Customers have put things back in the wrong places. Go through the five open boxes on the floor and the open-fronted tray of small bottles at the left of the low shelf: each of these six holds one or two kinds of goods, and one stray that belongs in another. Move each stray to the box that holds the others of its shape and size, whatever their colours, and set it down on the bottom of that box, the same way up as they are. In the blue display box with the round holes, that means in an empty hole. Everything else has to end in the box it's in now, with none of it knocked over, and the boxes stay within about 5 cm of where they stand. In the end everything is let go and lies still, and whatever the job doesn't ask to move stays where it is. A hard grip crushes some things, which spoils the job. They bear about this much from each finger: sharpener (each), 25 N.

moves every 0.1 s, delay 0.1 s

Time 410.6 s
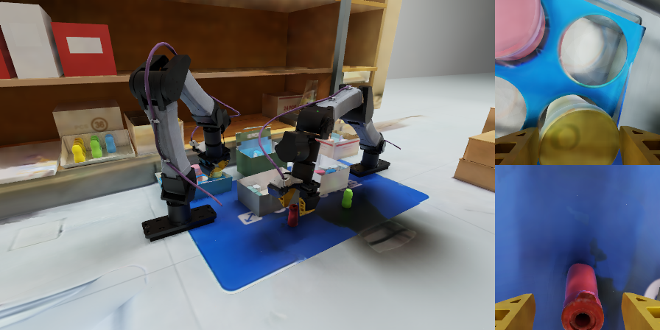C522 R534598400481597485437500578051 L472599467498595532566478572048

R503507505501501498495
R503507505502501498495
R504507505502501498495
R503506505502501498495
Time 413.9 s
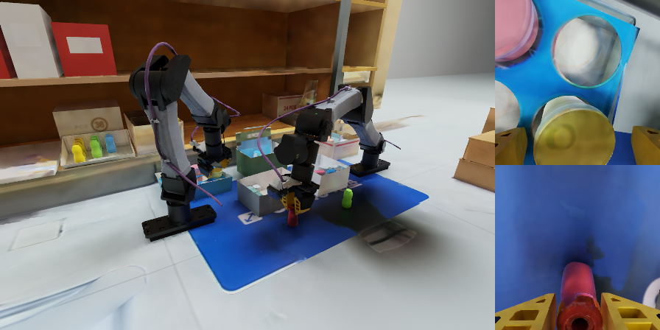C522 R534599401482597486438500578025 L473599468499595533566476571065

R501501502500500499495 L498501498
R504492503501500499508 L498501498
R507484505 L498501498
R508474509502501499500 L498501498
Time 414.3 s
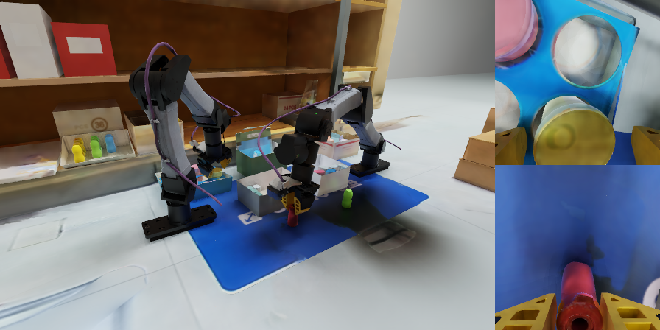C522 R534599401483598486438500578024 L473599468499595533566476571065

R508465511501502500500 L498501498
R515451523500506501500 L497495496498500502500
R524442535500510500500 L496490494497500502500
R534442552501514499500 L495484493498500502500
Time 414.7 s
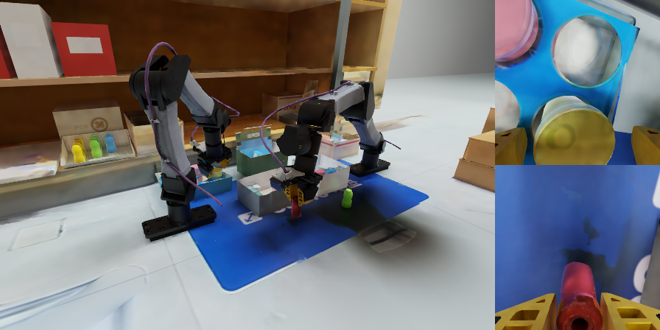C522 R537591405484598488439500579024 L473599468499595533566476571065

R538448561503516498500 L495479494
R538462571504518497500 L496471497
R535471575505519496500 L497466499502501502500
R534478579505520497500 L501466495502507504500
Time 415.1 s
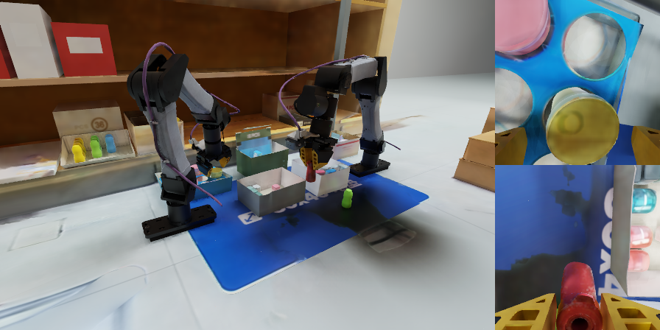C522 R550572421483598488450502586024 L472596466498595531566478572065

R533479580505521497500 L505468490502512507500
R533481581505522498500 L518468478505525511495
R533483581505523498500 L530466469508535514495
R534488583505524498500 L544464462513545515495
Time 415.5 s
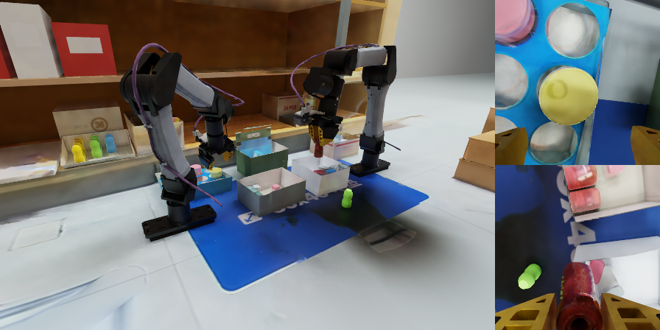C522 R560562445483598491468503595024 L477589463500594534577479560062

R535492584505525498500 L551465460517550515500
R535496583505526498500 L556471459519552514500
R536498581505526497500 L557476459521552513500
R536502580505527497500 L561479462523551509500
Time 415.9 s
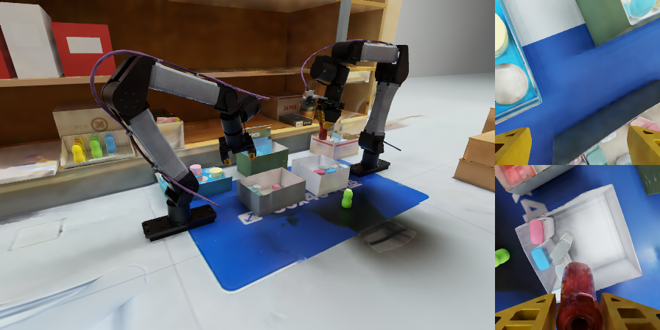C522 R570556470479598495494504600024 L498580447514589544598482505059

R537505579504528496500 L567478466524551503500
R536508578504528497500 L575478472524550497500
R535510576504528499500 L581480475524549493500
R536514574504527499500 L587484478523547490500
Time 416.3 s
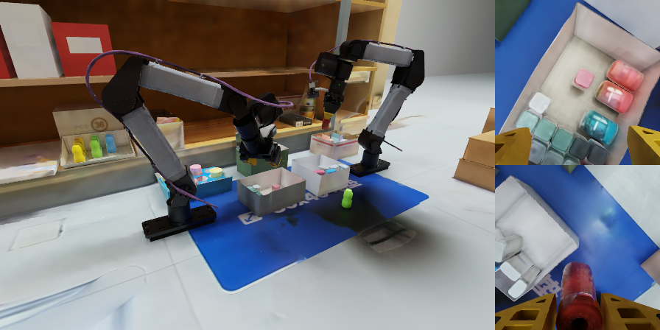C522 R579554497476597503530504595024 L519577433537582545585490449059

R538518572503527498500 L592485478522547486500
R538526569502527497500 L595489480519545483500
R536532567501527498500 L596492482516543481500
R530542559501524499500 L593499484513539480500
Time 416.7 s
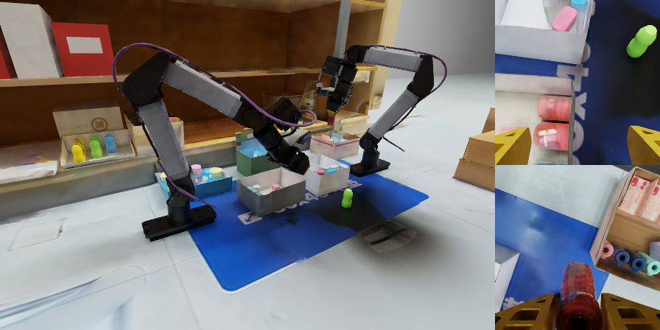C522 R594559522482597516567500574024 L543579427559572536555497417059

R525547555501521501500 L592502486511535479500
R514549541502514501500 L583501490508528479500
R505548532502509501500 L575497496506522479500
R497546522502503501500 L559491500505515481500
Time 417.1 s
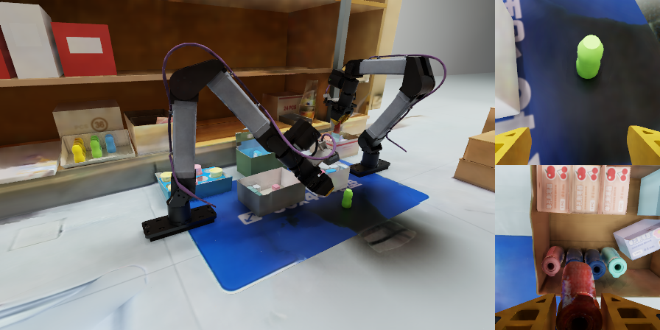C522 R605572536489598519585499552024 L563593423571568519527499404059

R495544517 L546489502504510483500
R494542514 L533483502504507486500
R494542512501499501500 L525479502503505488500
R494538510 L520476503503503489500
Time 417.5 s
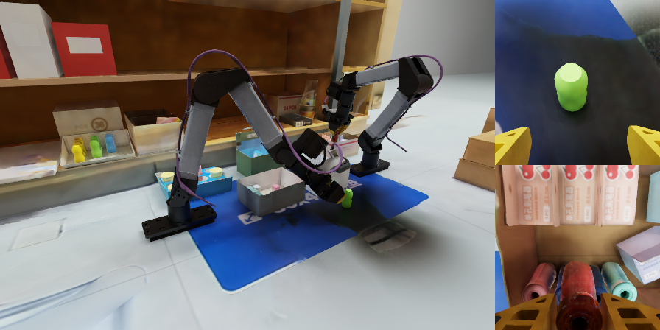C522 R605585538489598519586499551024 L572597423577562513518499402059

R495534509 L518477503502503490500
R496523508 L516480504502502491500
R497515507 L515481504502502492500
R497510505 L513484503501501493500
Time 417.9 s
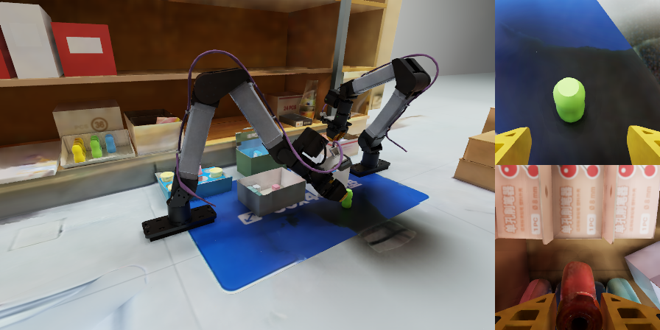C522 R604592540489597520586499551024 L574595423580559513517499401059

R499510502 L508490501501501496500
R500511500 L503498500
R500511499
R500509498 L499503500
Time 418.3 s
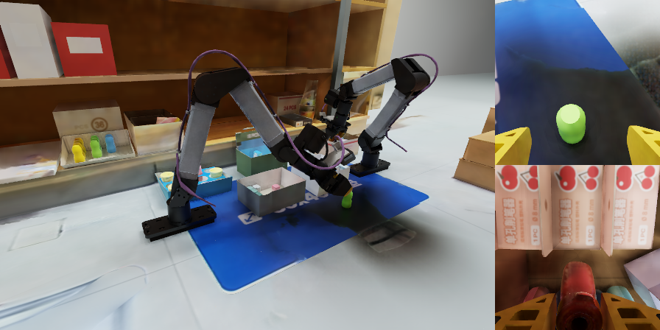C522 R604593541488597521586499551024 L577591423583554513515499401059

R500505499
hold
hold
hold
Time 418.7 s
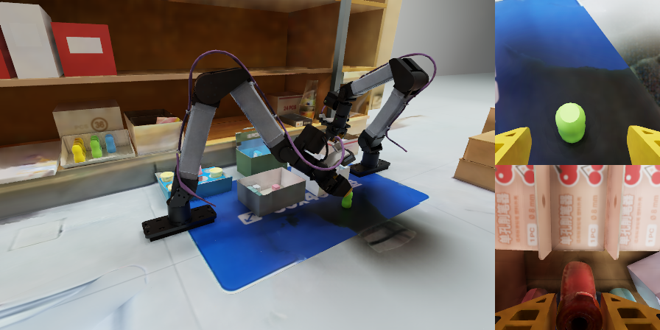C522 R604595541488597520586499551024 L577591423583554513515500401059

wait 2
R499505502 L507506505
R497509504 L514511509500500499500
R497511504 L518517509
R498511504 L516520505
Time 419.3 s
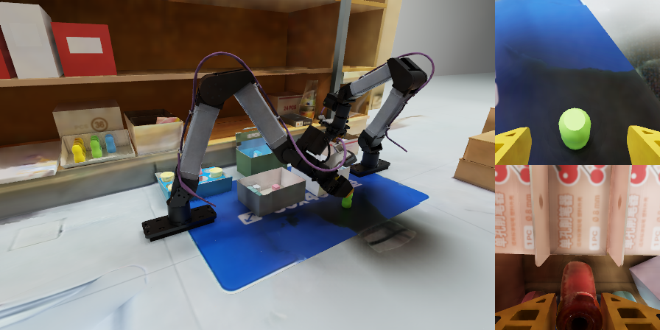C522 R604597541489598519586500552024 L579594425583555513516499401059

R498507503 L513515501
R499506502 L512510500
R499503501 L510505499501501498495
R499502501 L507504499500501498495
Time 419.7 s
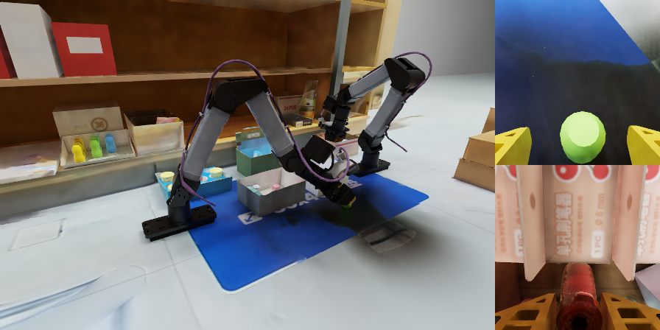C522 R604599541489598519586500552024 L582601426582556513516499401058

R499502501 L505501498500501499495
R499502501 L503501498500501499495
R500502501 L503499498500501499495
R500502501 L502500498500501499495
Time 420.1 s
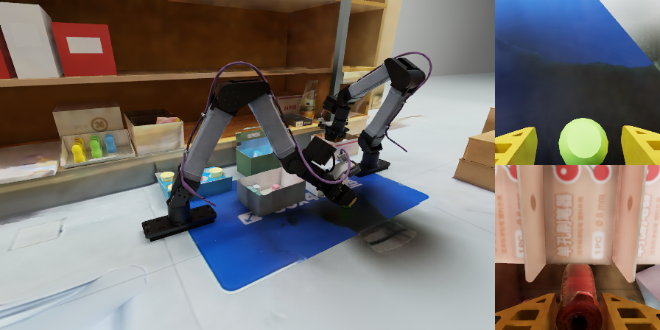C522 R604599541489598519586500552024 L583602427582555513516499401051

R500502501 L502500498500500499495
R500502501 L502500498500500499495
R500502501 L502500498500500500495
R500502501 L501500498
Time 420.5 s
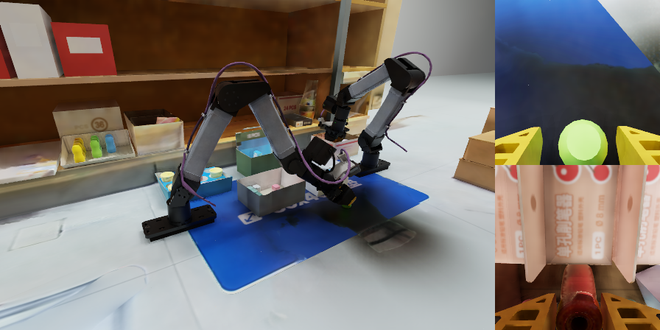C522 R604599541489598519586500552024 L584602427583555513516499401044

R500502501
R500502501
R500502501
R500502501 L499501500500500500495
R500502501 L499500500500500500495
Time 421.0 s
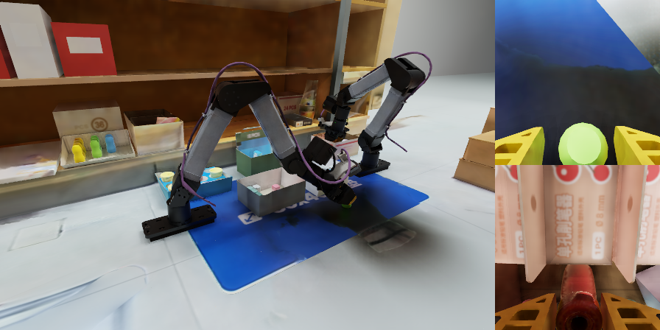C522 R603599541489598519586500552024 L584601427583555513516499401041

R500502501 L499500500500500500495
R500502501 L499500500500500500495
R500502501501500500515 L499500500500500500495
R500502501501500500515 L499500500500500500495
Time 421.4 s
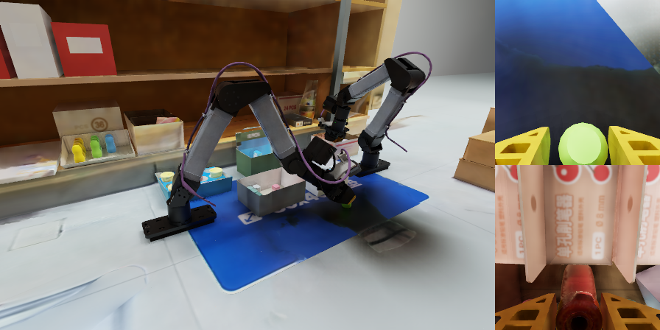C522 R603599541489598519586500552027 L584601427583555513516499401033

R500501501501500500509 L499500500500500500495
L499500500500500500495
L499500500500500500495
L499500500500500500495
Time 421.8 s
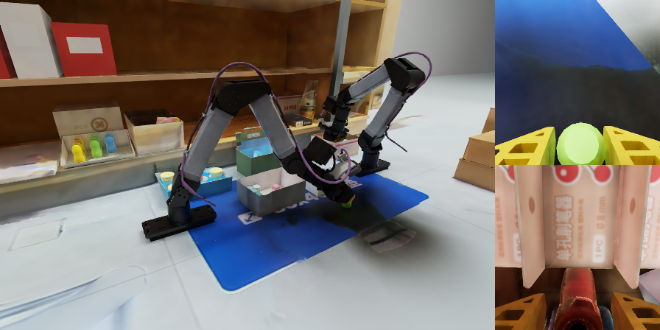C522 R603600541488597520586500552038 L584601427583555513516499401026

hold
hold
hold
R501494498499500500500 L499495500500500501495
R502489497 L498489500500500501508
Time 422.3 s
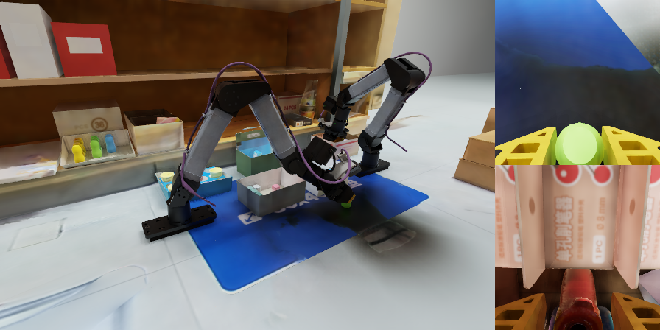C522 R603600541488597520586500552038 L584601427583555513516499401025

R502483497 L498484500
R501478498499500499500 L498479500500499502500
R499472501 L496468502
R499471501 L496457505500497502500
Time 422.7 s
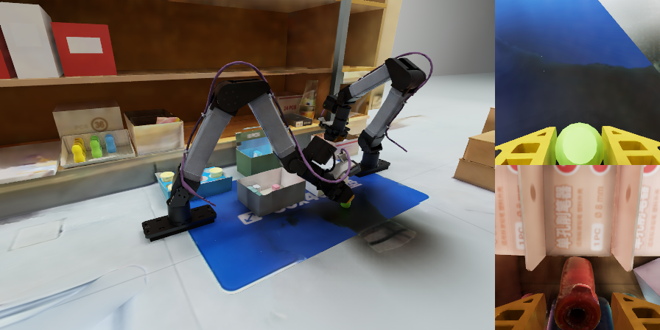C522 R604598541489598518586500552038 L583601426582556513516499401025

R499471498500499501500 L490440511500495501500
R499472495499498501500 L484430516500493501500
R497469491498490500500 L465427526500489504500
R494466486498482500500 L449431534499486506500
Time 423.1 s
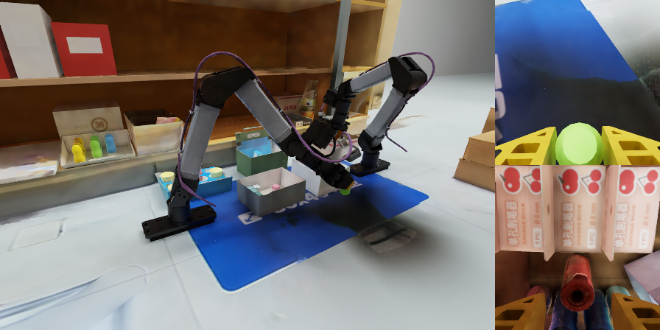C522 R603591542489598519585500552038 L581587427581557513517499401025

R490460477497470499516 L433441537498484508500
R486457468496460499516 L424451536497484510500
R483456459495449498506 L416465531496484511500
R484458453494442496500 L409477527495484512500
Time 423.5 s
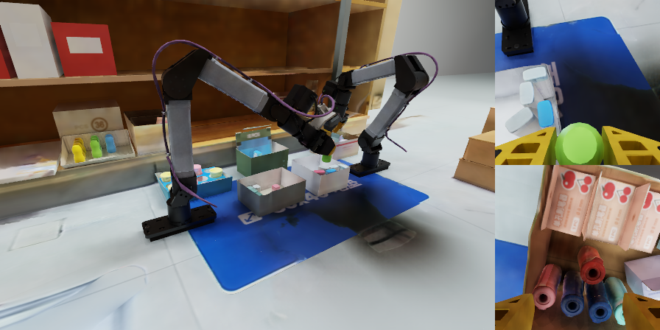C522 R600581538486598515567499574054 L564564439579557524530499405025

R484463449494438495500 L404489521494484513500
R485467449495437494500 L402494516494485513500
R484475451496436492500 L402498509494485512500
R483480454497436491500 L402500504494487510500
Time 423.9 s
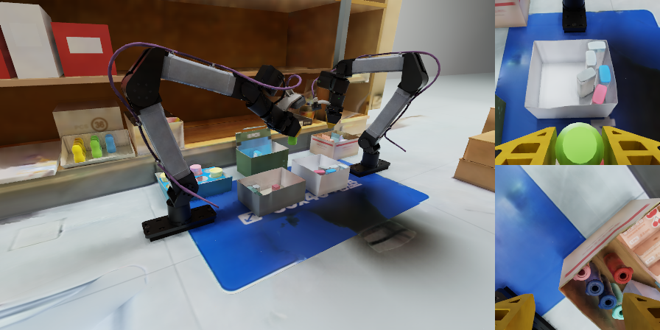C522 R592570526484599504512498599053 L537555450570561538548499412025

R478485456499437491500 L403504496493488509500
R475486459500437491500 L404507492493488508500
R468489462503438491500 L408510485493489507500
R462491466505438491500 L410511481493489505500
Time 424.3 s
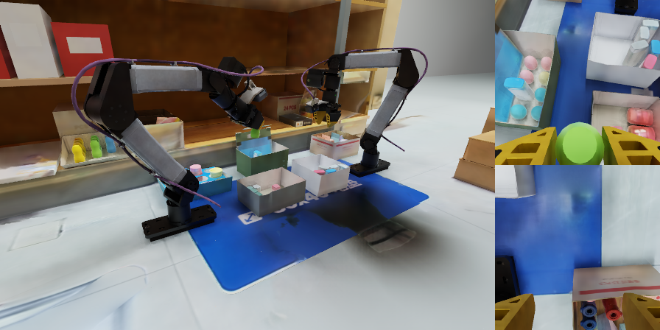C522 R581566512491599495447499585053 L507551455558563551565500424025

R453494469508438492500 L417512477493489504500
R447496472511438492500 L425512474494491502500
R439499476513441493500 L438513472493493501500
R434501479515443494500 L448514472493495499500
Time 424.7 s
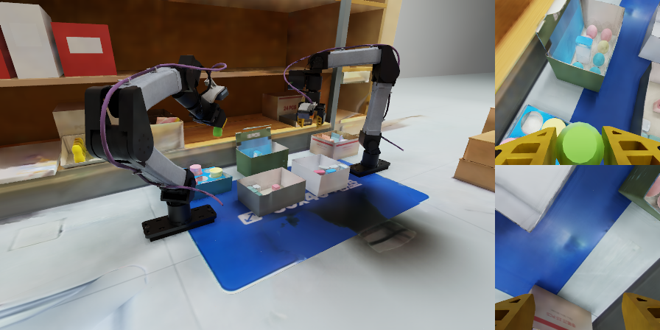C522 R562566500498600498407499536053 L476551455542564564582502443025

R430503484516449496500 L457510472496496497500
R428505487517453497500 L461506474498496496500
R430509492516460499500 L458501477501492495500
R432514495516464499500 L455497479503489495500
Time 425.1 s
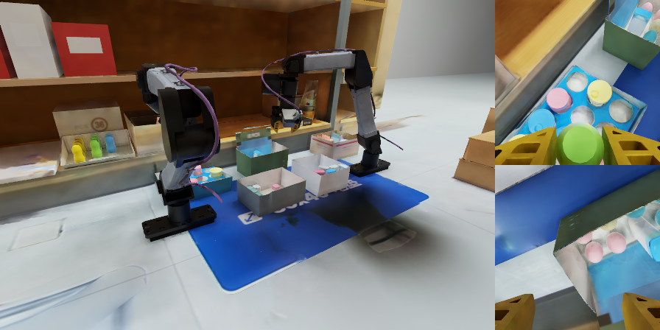C522 R535568493494599510401496485053 L452555451526567569593502463025

R446521501514472499500 L443495481506480496500
R456526503512477499500 L434494483507474498500
R475527505510483498500 L430491487509467499500
R482524504507488499500 L428486493511461501500
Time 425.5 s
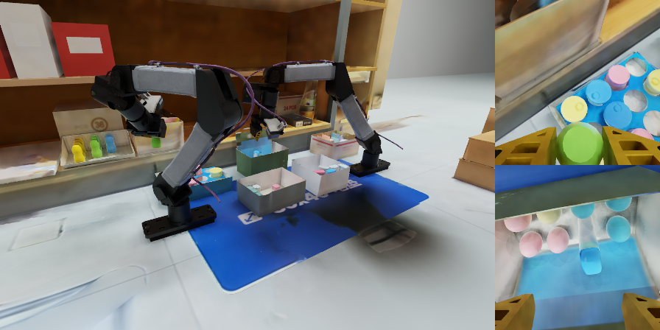C522 R517576492490598517409498459053 L427557444503566575600501495025

R490515503505492500500 L431485502512459502500
R496511502504495498500 L434490507511457500500
R501510503504497497500 L437495512510457499500
R502508502504499497500 L439495518509457500500
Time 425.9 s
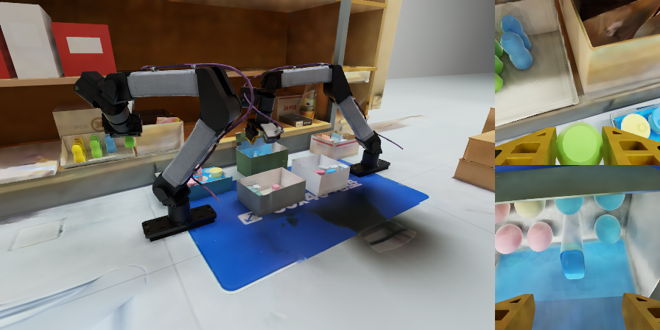C522 R513579492486597518412497452053 L406556445473560576595502532025

R502508502504499497500 L442498523508461501500
R503508503504500496500 L443501525507465501500
R503508502503500496500 L452504519505473501500
R503507500502499497500 L461504514504479502500
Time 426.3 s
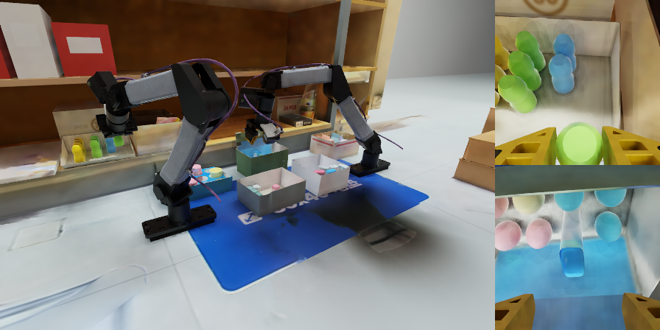C522 R512580493486597520412498452053 L392558454453558567582499558025

R504502499 L475497506504486503500
R503498499 L486494502503491503500
R503498499 L493494499502494502500
R503498500 L496496498501495501500
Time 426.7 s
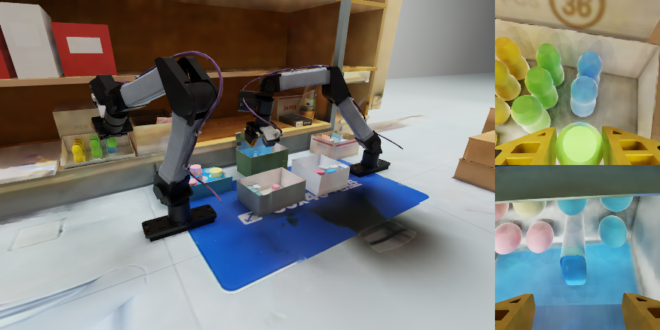C522 R512582493488597522413500451053 L385560457445555562575499567025

R503498500 L498497498501496501500
R503498500 L499498499501497501500
R503497500 L500498499
R502497500
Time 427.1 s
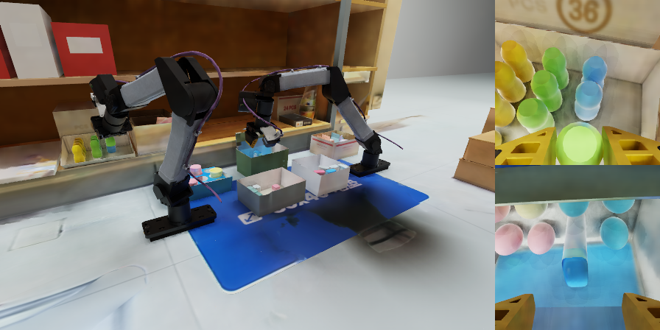C522 R513582493488597522413501451053 L384559457443555561573499569025

R501496500
R500496500
R500495500 L501498499
R499495500 L501497500
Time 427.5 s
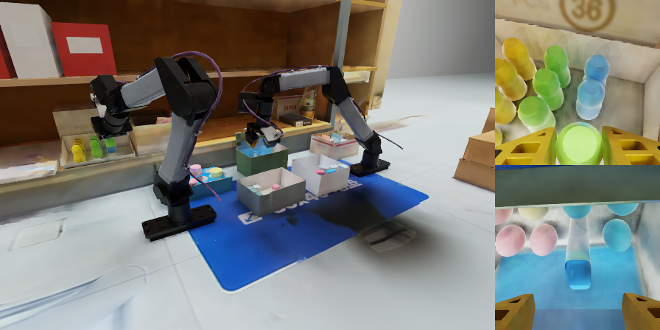C522 R513582493489597522413501451053 L384560457442555561572499570025

R499496500 L501497500
R499496500
R499496500
R499496500
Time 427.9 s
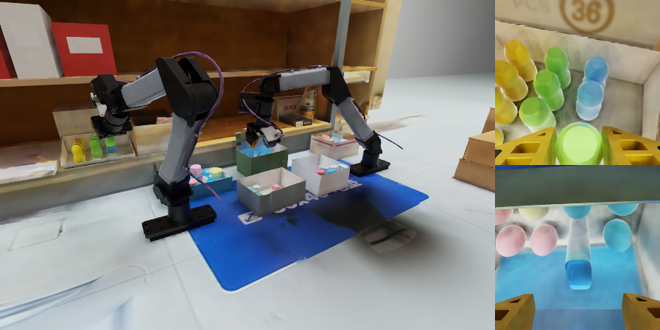C522 R513582493489597522413502451053 L384559457442554561572499570025

R499496500
R499496500
R499496500
R499496500
R499497500
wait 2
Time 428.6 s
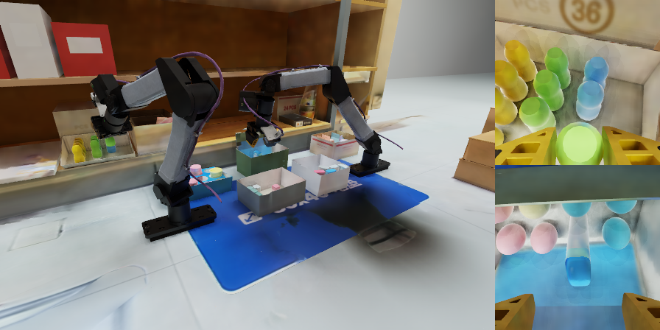C522 R513581493489597522413501451053 L384559457442554561572499570025

hold
R497509501500502501500 L498508501
R494519503500504502500 L497515501500501501500
R494527504500503502500 L497521501
R493532504500503502500 L497524501
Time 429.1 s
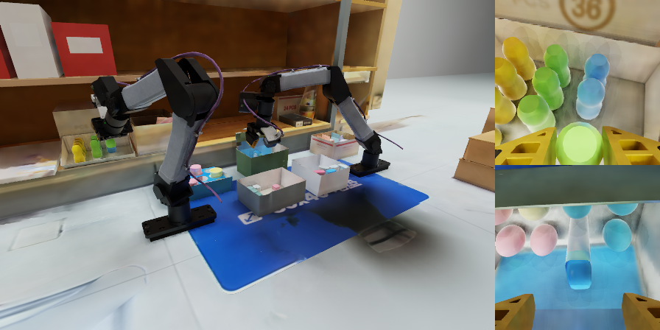C522 R514583493489597522413501451053 L384561457442554561572499570025

R492528504500502502500 L496520501
R491522503500502503500 L495517502
R493519503500502502495 L496515501499500500500
R497519504500502501495 L497513500
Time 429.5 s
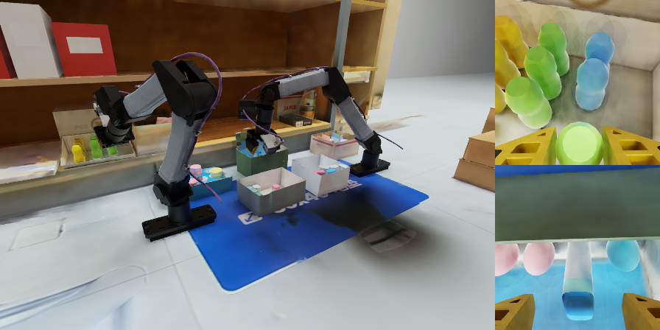C522 R513589493489597522413501451052 L385567456442553561572499570025

R497516504500502501495 L498511500
R497513504500502501495 L498509500
R496509504500502501495 L497507500
R496508504500502501495 L497507500
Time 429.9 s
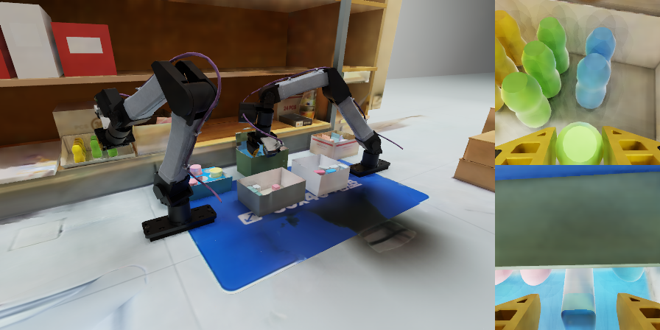C522 R514592493489597522413502451044 L385568457441553561572499570025

R497508504500502501495 L498508500
R498508503500502500495 L498508500
R499507503500502500495 L499507500
R499505502500502500495 L499505499
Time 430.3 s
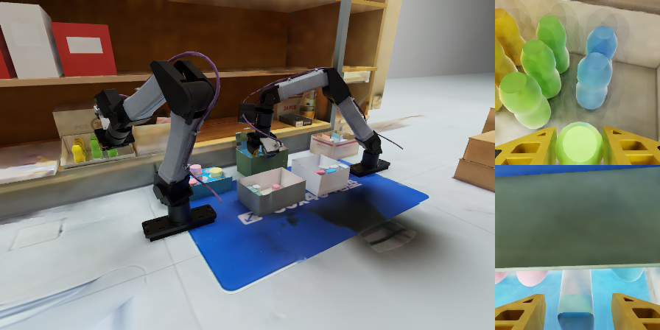C522 R513592494488597522413500451038 L384569457442553561572499570025

R500505501 L499502499
R501505500
R501504500
R501504500
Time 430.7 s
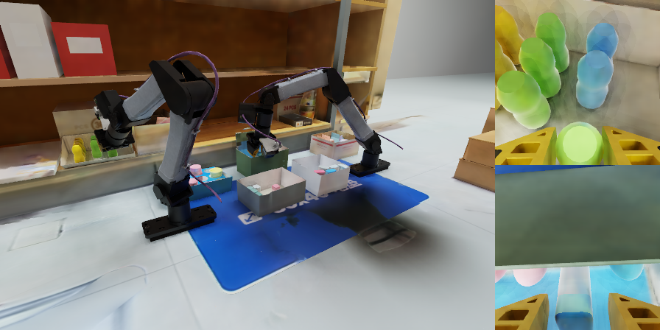C522 R512593494488597522412500452034 L384569457442554561572500569025

R501503500
R501503500
R501503500
R501503500
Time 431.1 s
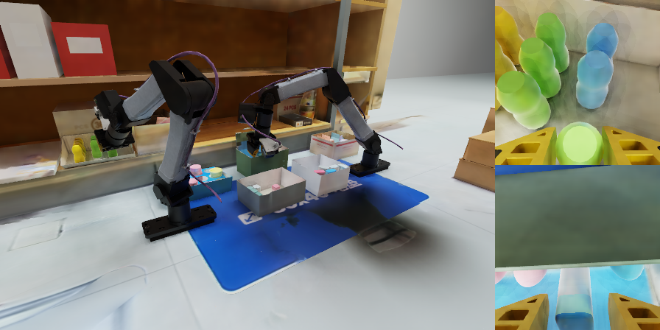C522 R513593494488597522412500453034 L384569457442554561572500569025

R501503500
R501503500
R501503500
R501503500
R501503500
R501503500
R501502500
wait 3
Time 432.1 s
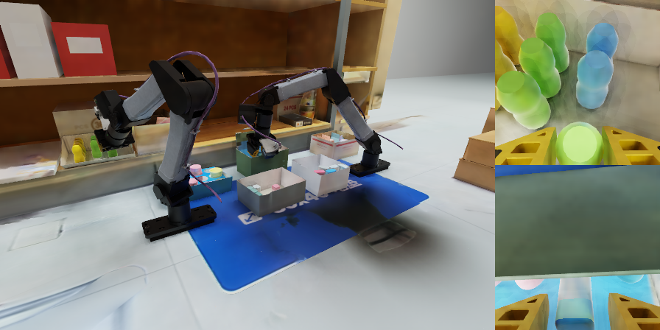C522 R513593494488597522412500453034 L384569457442554561572500569025

hold
R500500500500499499495
R500500500500499499495
R500499500500499499495
R500498500500499500495
R500496500500499500495
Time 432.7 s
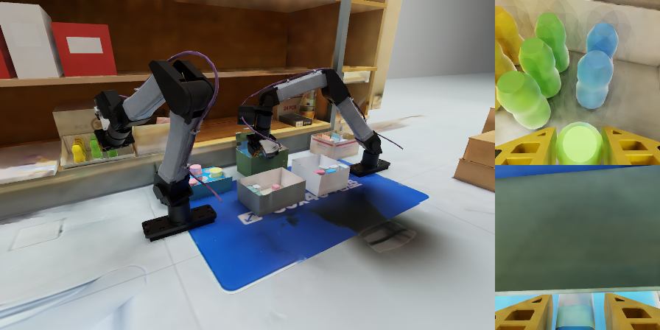C522 R513594494489597522412501453028 L384569457442554561572500569025

R500496500500500501495
R500496500500500501495 L501501500500500499526
R499496500500500501495 L501501500500500499526
R499496500500500501495 L501500500500500499516
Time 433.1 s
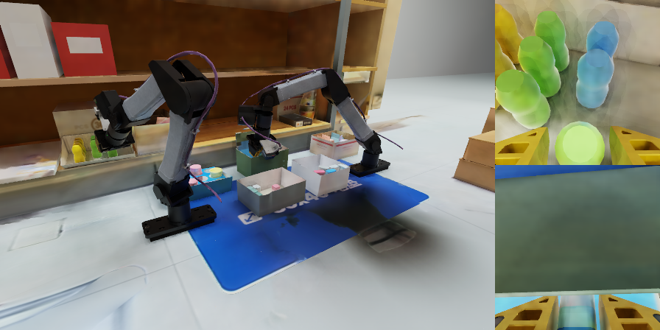C522 R513594494490597522412501453021 L384570457442554561572500569043

R499496500500500501495 L501497500
R499496500500500501495 L500496500
R499496500500500501508 L500496500
R501491500 L505493495
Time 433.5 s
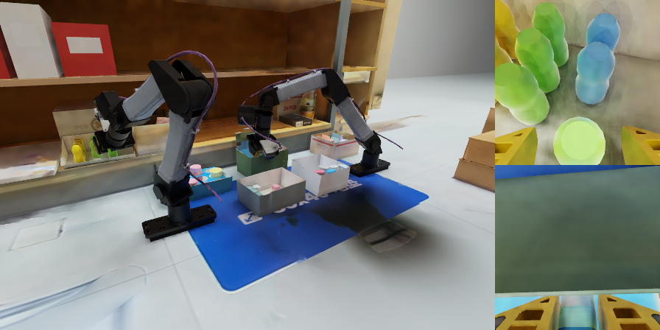C522 R513594494490597522412501453020 L384571457443556560572499569051

R503485501500500499500 L511490490500501500500
R504480501 L515485486
R503477501 L517483484
R504479502 L519484483501501500500
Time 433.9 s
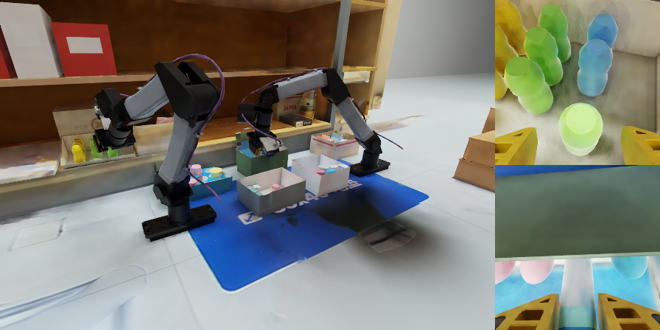C522 R513591494490597522412502453020 L387568454442555560572500570051

R505478502 L519484482
R504475502 L512480480504497503500
R504473503 L504476479507493506500
R504473503 L498477484508492507500
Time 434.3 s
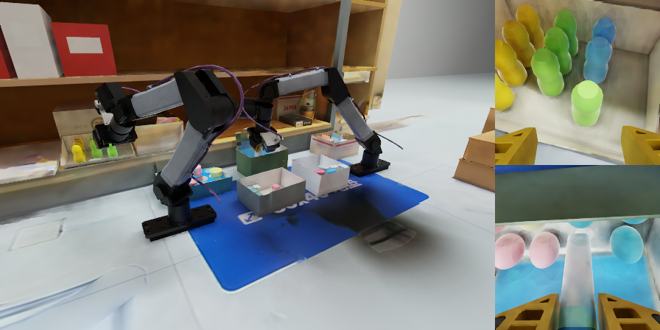C522 R514587494491597522412503453020 L390562447438552559569501572051

R505472503 L494482489507492505500
R505470503 L494490494505494503500
R505471503 L494492496504495502500
R506469502501499500500 L495493497504496502500
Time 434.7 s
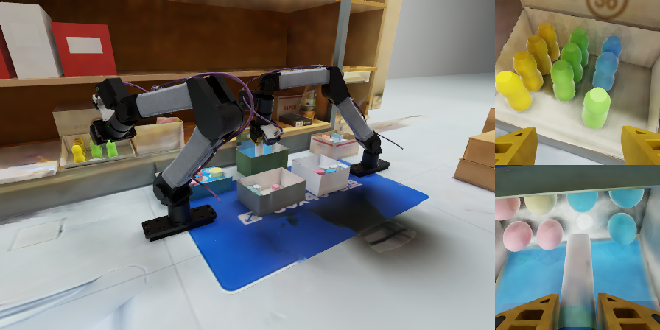C522 R514579494490597522412502453020 L390558445434548558566500575051

R507470502502499500500 L495493497504497503500
R509476500503499500500 L495492497503497503500
R512483497504498499500 L495492498503497503500
R514485495504498500500 L497492499503498503500
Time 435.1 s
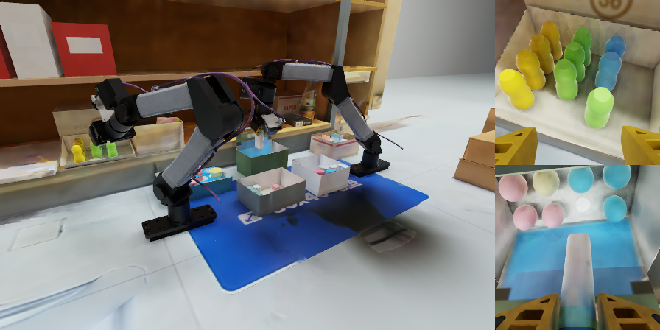C522 R515571495488597523412500453020 L390558444433547558565499576051

R514479492505497502500 L497493499503498503500
R518470486506496506500 L498496499
R522461483507496508500 L499498500
R535456477508495510500
